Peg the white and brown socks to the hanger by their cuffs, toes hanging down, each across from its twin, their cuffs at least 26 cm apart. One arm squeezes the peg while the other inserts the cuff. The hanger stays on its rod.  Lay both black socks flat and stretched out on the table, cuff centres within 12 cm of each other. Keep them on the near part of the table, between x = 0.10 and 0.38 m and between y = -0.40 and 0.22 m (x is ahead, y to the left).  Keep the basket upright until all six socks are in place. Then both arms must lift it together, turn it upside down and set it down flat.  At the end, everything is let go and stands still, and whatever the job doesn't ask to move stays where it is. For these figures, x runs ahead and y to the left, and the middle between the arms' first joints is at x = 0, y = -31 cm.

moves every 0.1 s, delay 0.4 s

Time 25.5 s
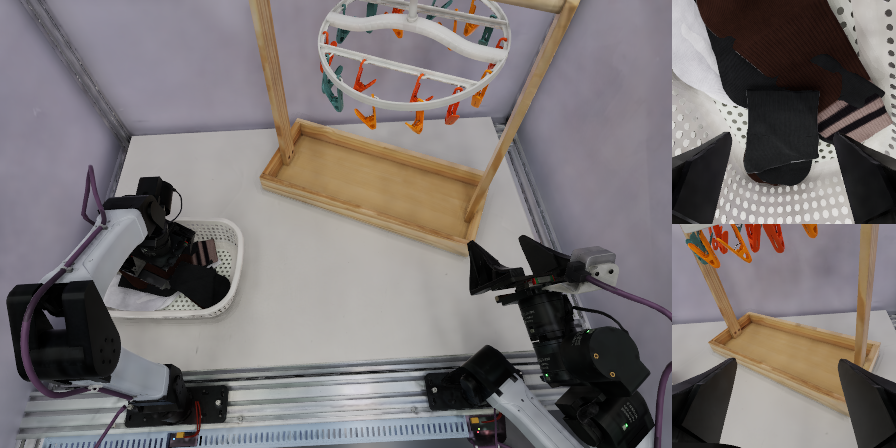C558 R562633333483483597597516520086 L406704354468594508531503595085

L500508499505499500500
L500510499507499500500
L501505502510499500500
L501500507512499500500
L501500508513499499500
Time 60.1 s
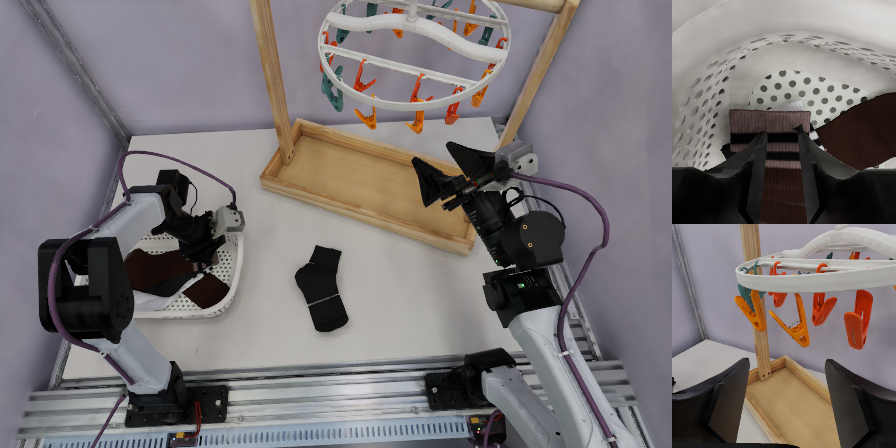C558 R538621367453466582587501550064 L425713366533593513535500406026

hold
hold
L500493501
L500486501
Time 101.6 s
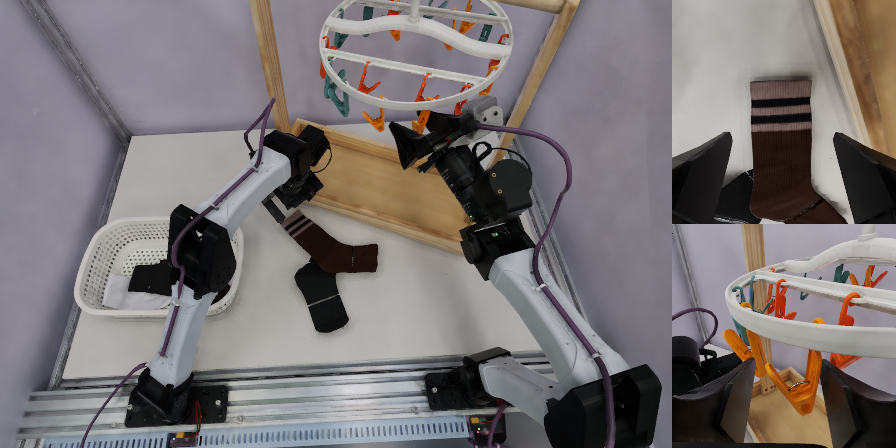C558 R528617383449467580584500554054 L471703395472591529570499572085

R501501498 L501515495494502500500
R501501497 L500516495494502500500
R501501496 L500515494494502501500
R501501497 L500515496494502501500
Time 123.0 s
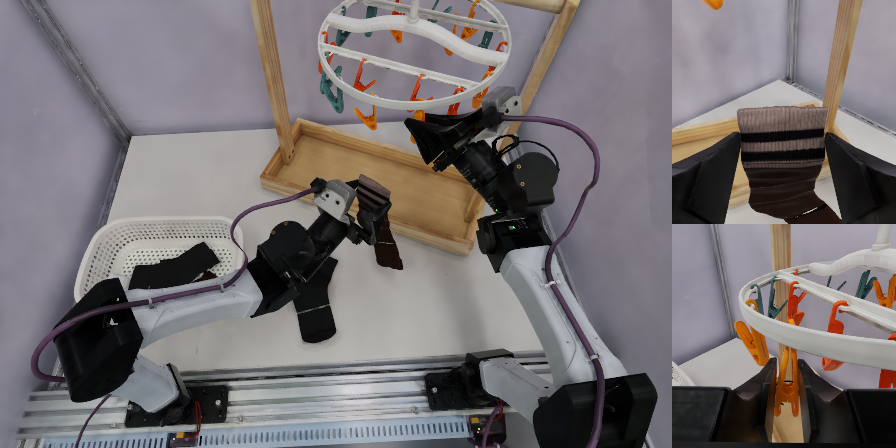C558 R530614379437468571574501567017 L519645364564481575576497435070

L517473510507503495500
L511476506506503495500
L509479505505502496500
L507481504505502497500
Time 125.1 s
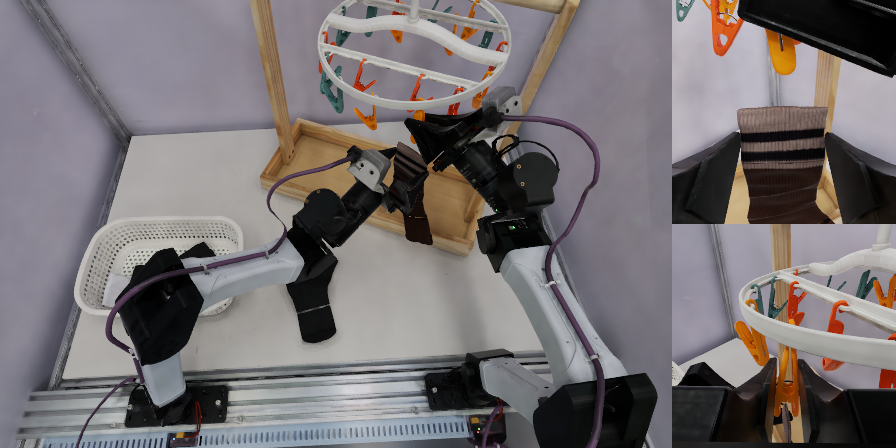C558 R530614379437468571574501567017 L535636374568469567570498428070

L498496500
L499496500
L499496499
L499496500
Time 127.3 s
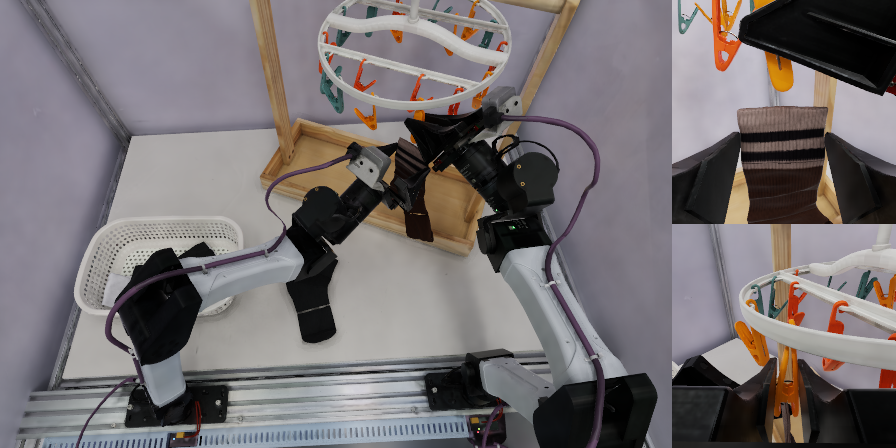C558 R530614379437468571574501567017 L535634374568467565569499428070

L500495501498500502500
L500496501497500502500
L499496500498500502500
L499496500497500502500
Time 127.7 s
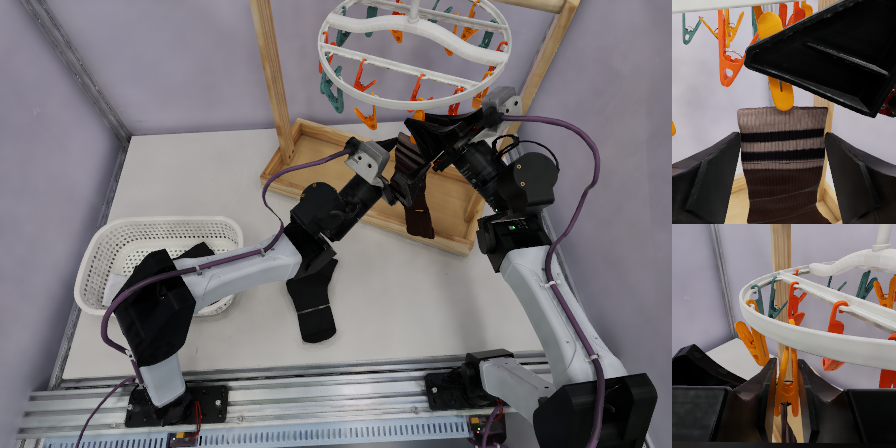C558 R530614379437468571574501567017 L535629374568465565569499428070

L499496500498500502500
L499498500
hold
hold
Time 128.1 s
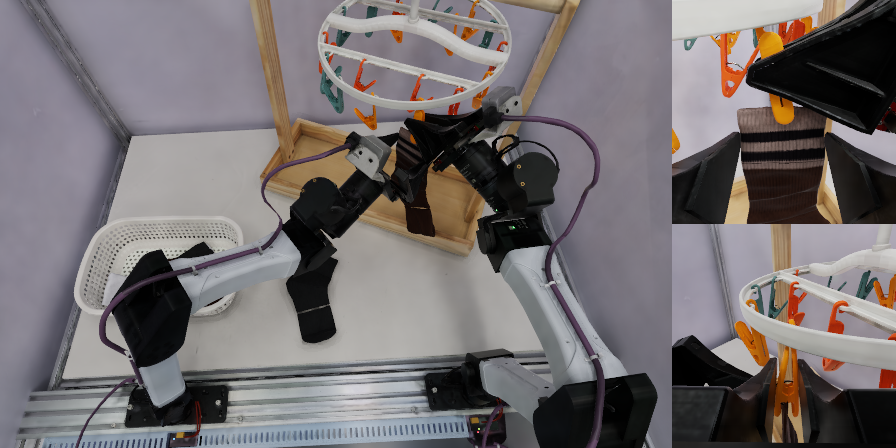C558 R530614379437468571574501567017 L535627374568465565569499428070

hold
R500501500500500500530
R500501500500500500530
R500501500500500500527
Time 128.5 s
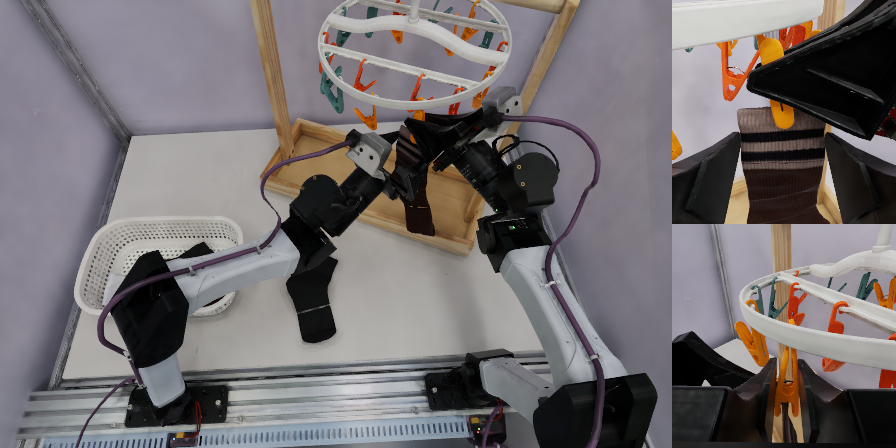C558 R530614379437467570574501567017 L535626374568466565569499428070

hold
hold
hold
hold
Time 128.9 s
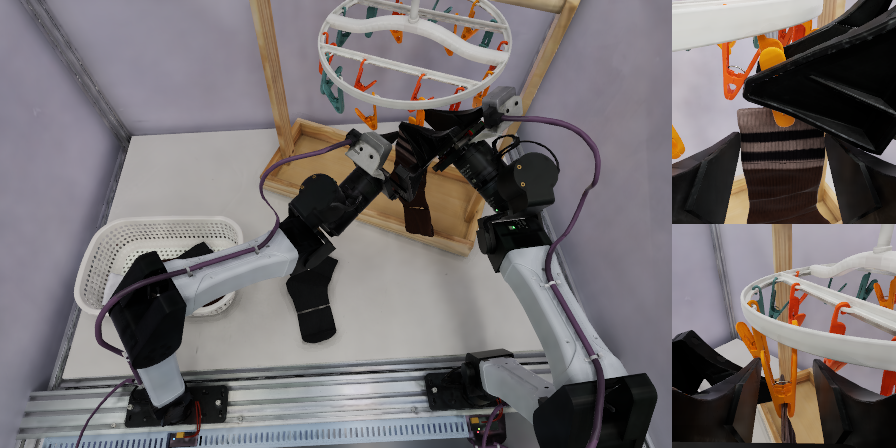C558 R530614379437467570574500567045 L535626374568467565569500428070

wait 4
R504502497499501500506 L500500501499500500517
R507504493499502500506 L500500501499500500517
R513506485499503500505 L500500501499500499514
R518510479499503500500 L501499499
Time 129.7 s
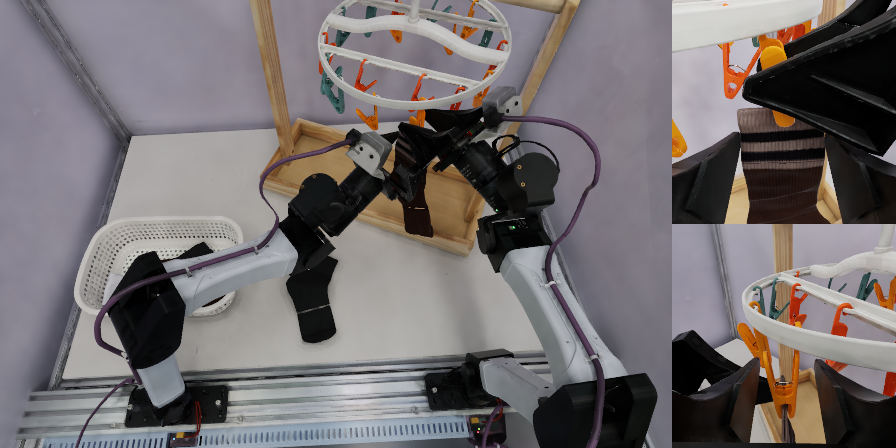C558 R530614379437467570574500567046 L535626374568468565569500428070

R522513476498504501500 L496501494
R521515475497503501500 L491502489
R519516475496502501500 L480506481
R519517475496502501500 L472513474500500501500
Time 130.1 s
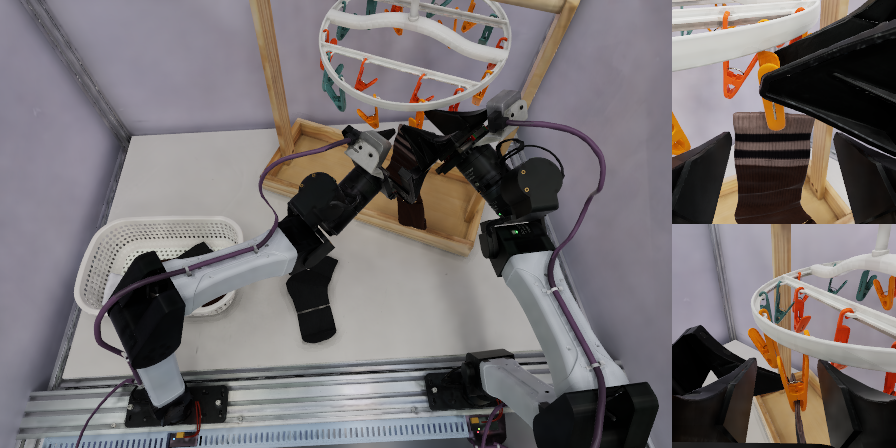C558 R531613378437466570575500566051 L534626374568468566569499428085

R512515484495500501500 L468519475497497502500
R505514492495499501500 L469520476495495503500
R499511500495498501500 L471522481491491505500
R499512504494498502500 L471527486486487507500
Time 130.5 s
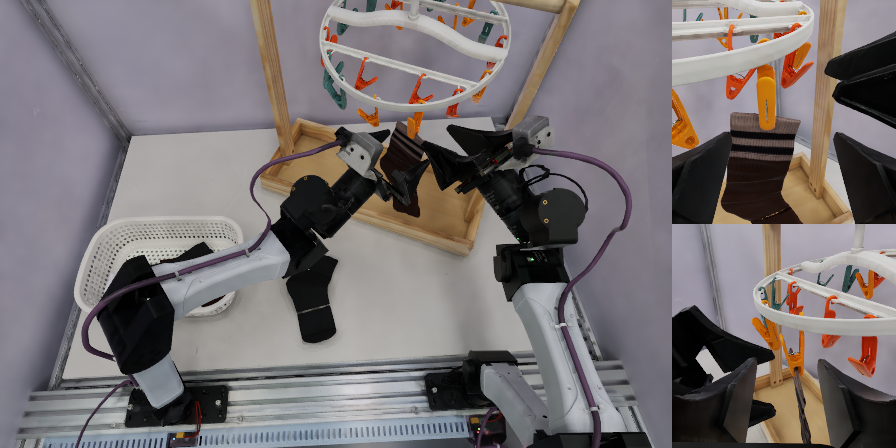C558 R540615369442464573579498561051 L530625371568467566569498428085

R499512504494499502500 L471533492482484511500
R499512504495499501500 L471541495478482513500
R499511504495499501500 L470548497476481515500
R500507503497500501500 L470553497475480517500
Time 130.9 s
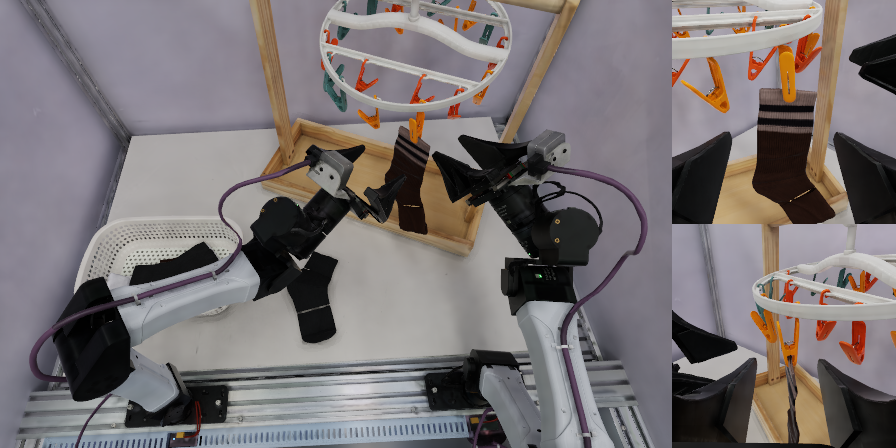C558 R543615364443463573580497560051 L521625364565468569572497430085

R500503501 L469552497475480517500
L468547496475480517500
L467540495476480515500
R500498499 L465538494476480515500
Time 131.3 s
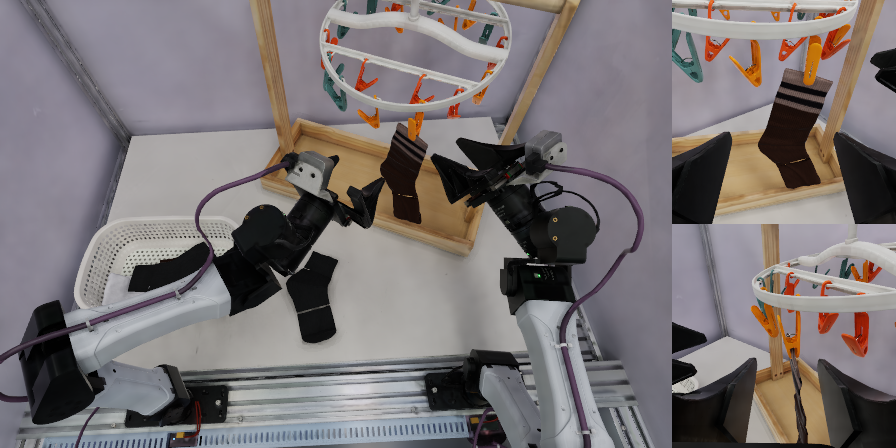C558 R542617365443465574579500561051 L509625360553482583583488445085

R500497499 L464539492476480515500
R500498499 L463541491476480516500
R500498499 L461542490476480516500
R500498499 L460544490476479516500
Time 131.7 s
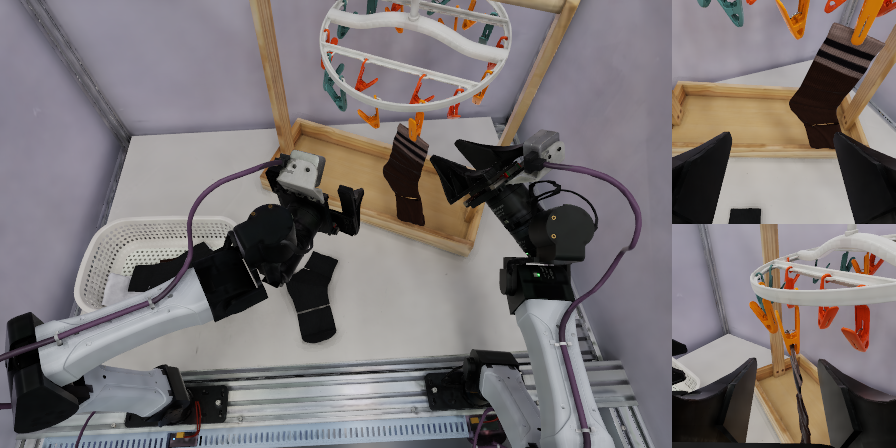C558 R542618366443467575579502561051 L500631359538504592592485463085

L459547491477479516500
L457551491477478516500
L453551492478478514500
L450547494479477512500
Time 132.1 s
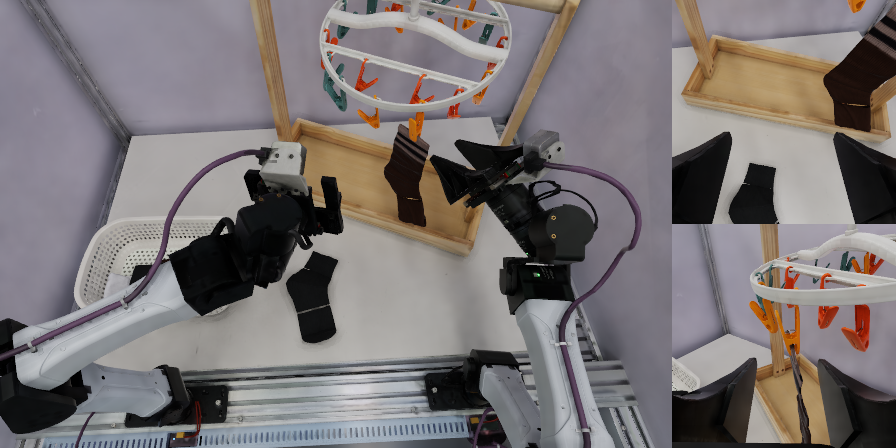C558 R542618366443467575579502561051 L490634357522524595597484482085

L446544496481475509500
L446541497482475507500
L461534496487482507500
L462533497488482505500
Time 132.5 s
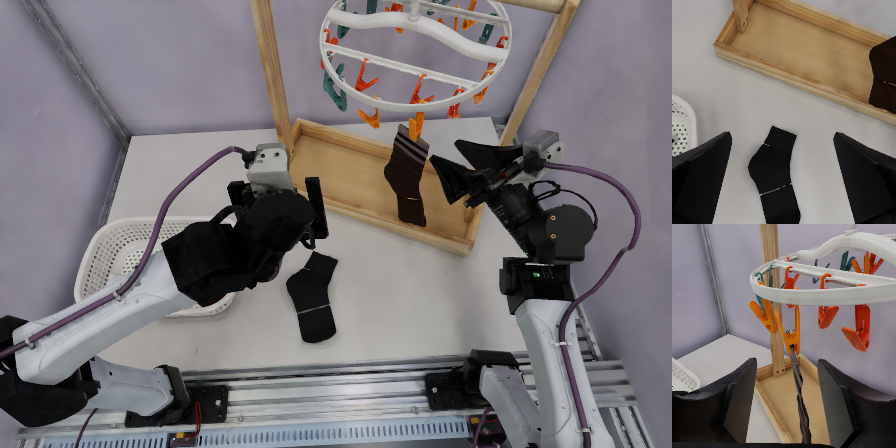C558 R542618366443467575579502561051 L480641354504543590599487502085

L463533496488482503500
L466531497489485503500
L461534496488484502500
L460537494488483501500
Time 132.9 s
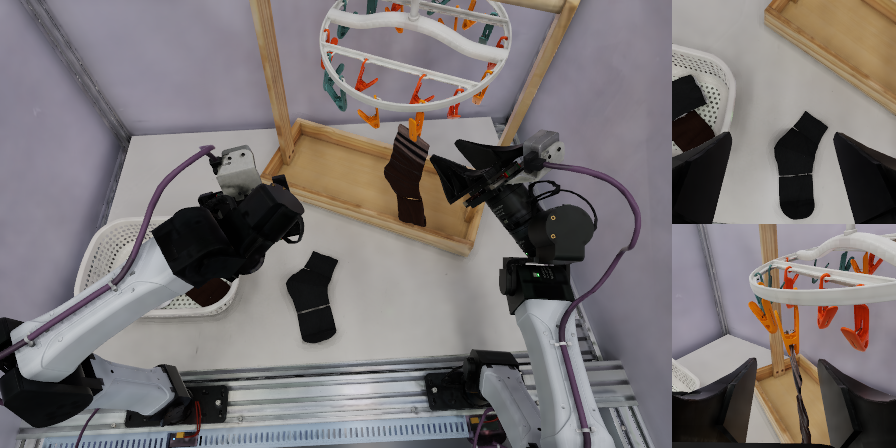C558 R543618366443467575579502561051 L466648354486555583596488525085

L465534494488485501500
L463535495488484501500
L462536494487484500500
L466535494487486501500
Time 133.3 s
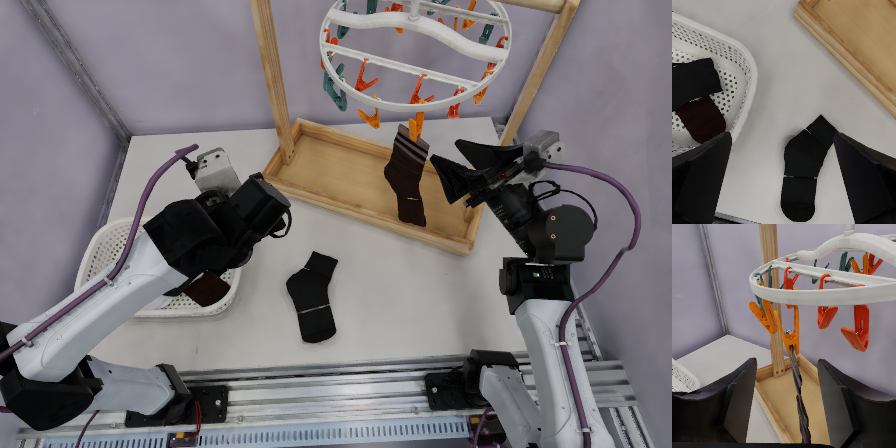C558 R543618366443466575579502561051 L456652355475560576590485541085

L463535493487485501500
L463535493486485500500
L467534492487487501500
L464534492486485499500
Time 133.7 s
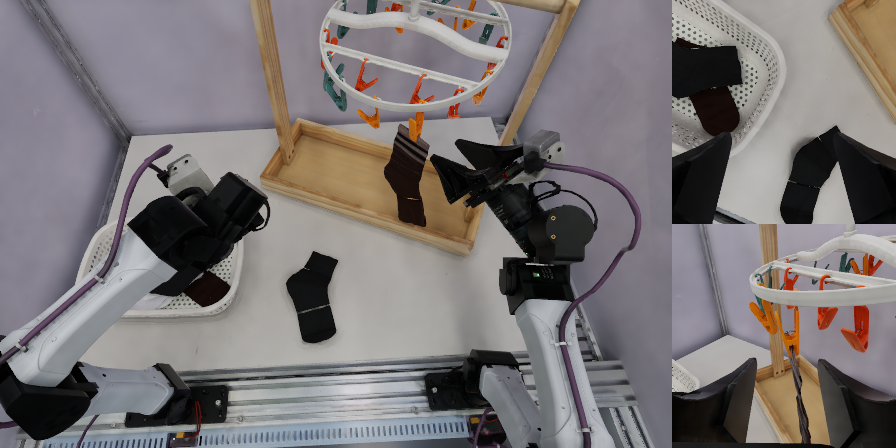C558 R543618366443466575579502561051 L447656355468565569582483555085

L464535491486485498500
L469533491486487499500
L466535492486486498500
L467534492486486497500
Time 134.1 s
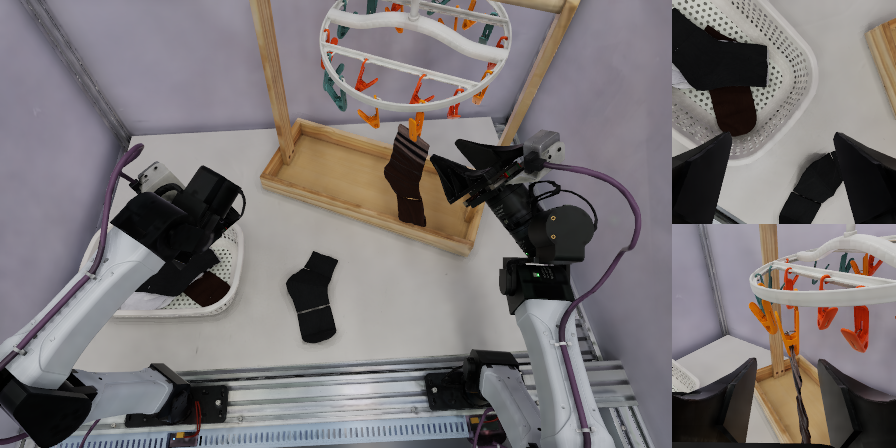C558 R543618366443466575579502561051 L434662355460571558569482570085

L471533492486488498500
L468533493486486497500
L469534494486486496500
L474534494486488496500
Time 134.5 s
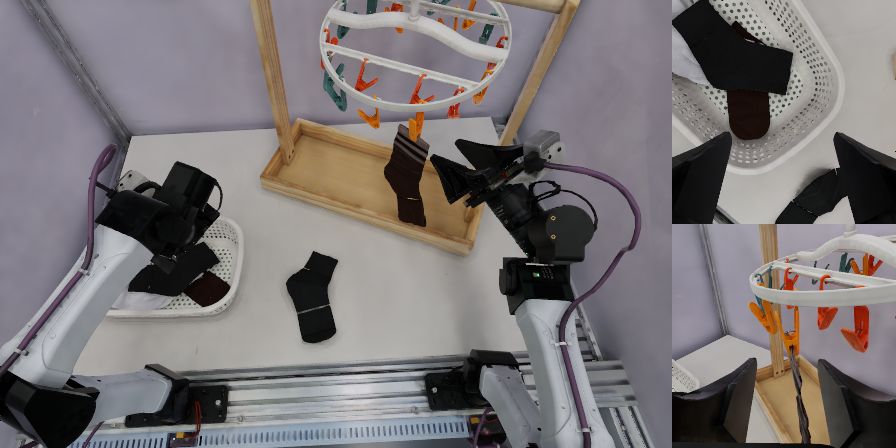C558 R543618366443466575579502561051 L423667354455576546555483582085

L470537494485486496500
L471538494484486495500
L475535494485489495500
L472536493485487495500
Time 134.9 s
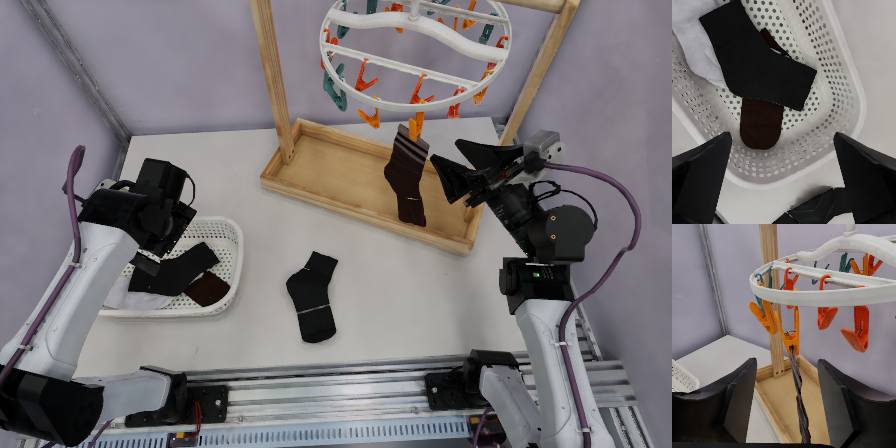C558 R543618366443466575579502561051 L412671353453581534539484591085

L476534493486489494500
L476533492486489494500
L483529492487492495500
L488526493489495495500
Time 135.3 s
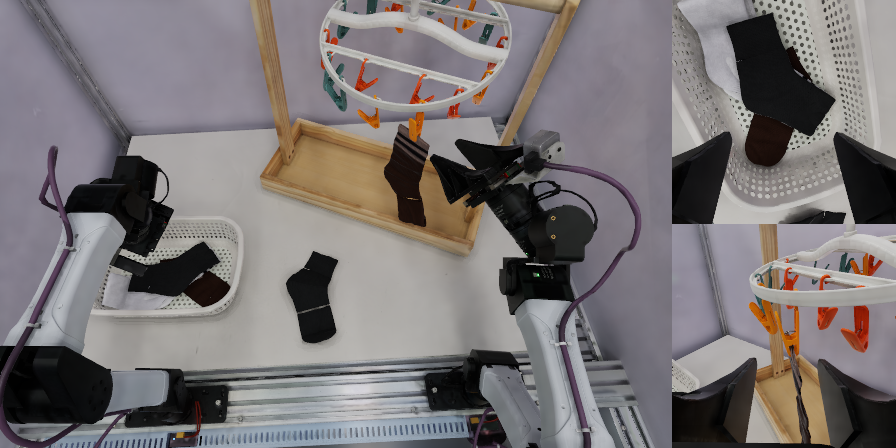C558 R543618366443466575579502561051 L402677353452585521523488597085

L491522494490496496500
L489522494490495496500
L489522493489495496500
L492519494490496496500
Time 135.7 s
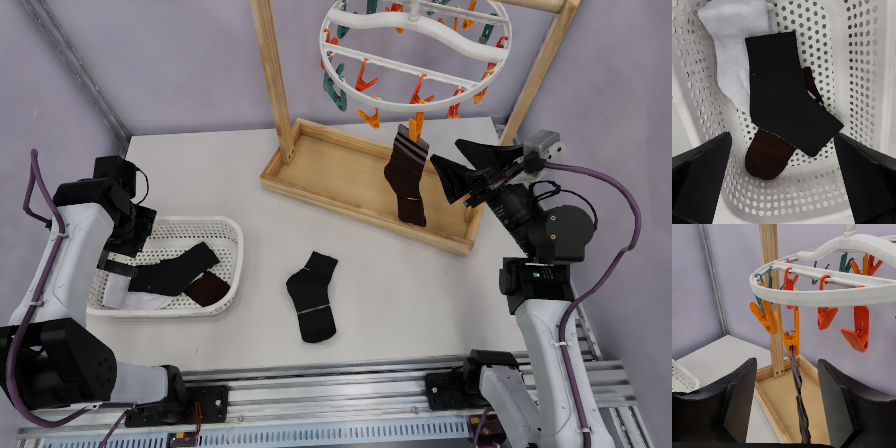C558 R543618366443466575579502561051 L394682353454588511510493599085

L493517495491497497500
L494515495492497497500
L494516495491497497500
L495516494491497497500
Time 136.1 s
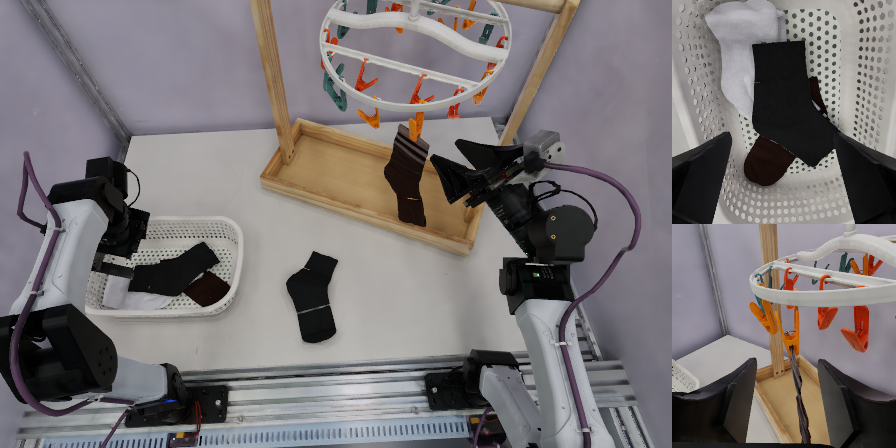C558 R543618366443466575579502561051 L390685352456590506504495600085

L498515494492499497500
L501514493492500497500
L502513493493500497500
L502513493493500498500
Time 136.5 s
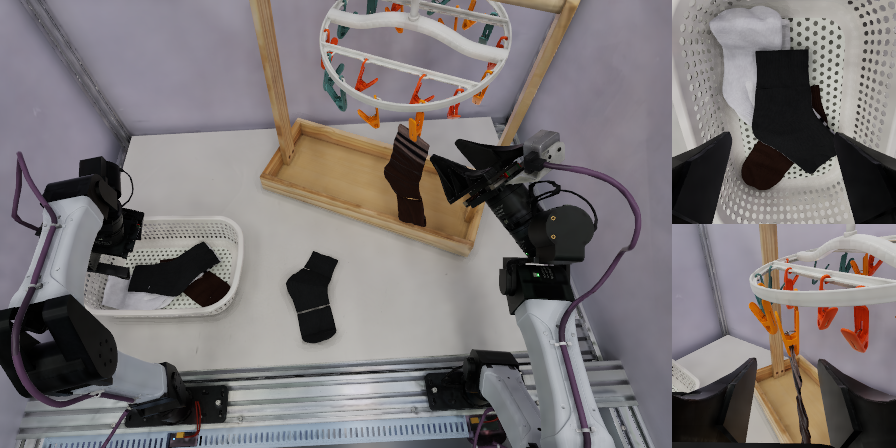C558 R543618366443466575579502561051 L388686352457590503500497600085

L501513493492500498500
L502512493493500498500
L502509493494500498500
L501504494496500499500
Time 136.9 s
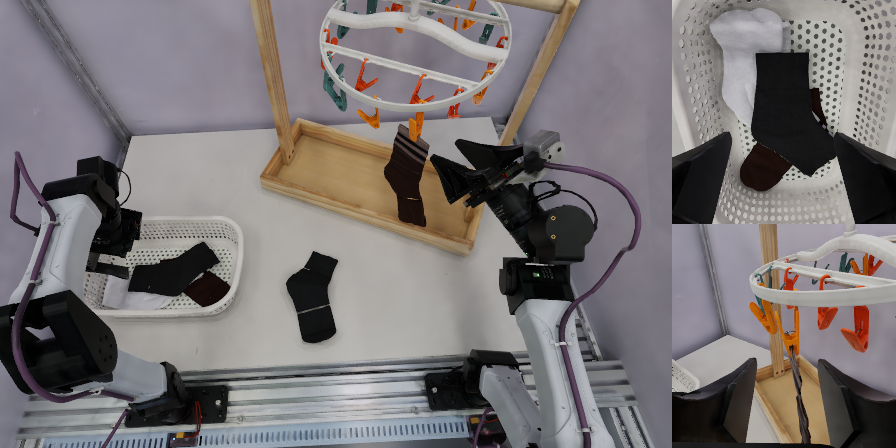C558 R543618366443466575579502561051 L387687352458591502498497600085

L501502494
L501501495
L501501497
hold
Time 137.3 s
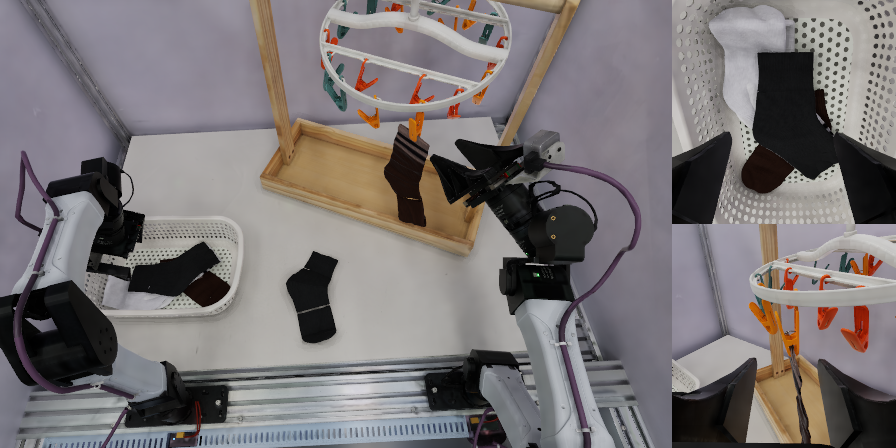C558 R543618366443466575579502561051 L387689352460591498498501600085

hold
hold
hold
R498501499497500499488 L497508501500500499500
